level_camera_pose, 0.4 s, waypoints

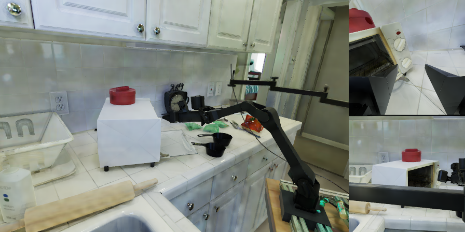R -21 325 979, -90 21 38, 43 26 86, 59. Camera 433, 2 31 95, 100 -6 0
R495581495410521538543526586059

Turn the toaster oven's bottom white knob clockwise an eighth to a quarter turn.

done
